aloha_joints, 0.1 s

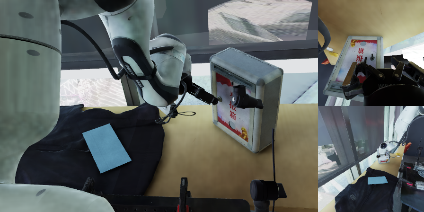R joints 1 42 -10 -105 -83 152 118, 689 -162 152, 39 -59 -71, 76 63 -11, 88. Camera -120 -228 739, 77 23 -60, 18 -97 -14
[0.017, 0.733, -0.171, -1.826, -1.454, 2.656, 2.063, 1.00]

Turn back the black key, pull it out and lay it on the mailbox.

[0.045, 0.685, -0.201, -1.903, -1.551, 2.658, 2.121, 1.00]
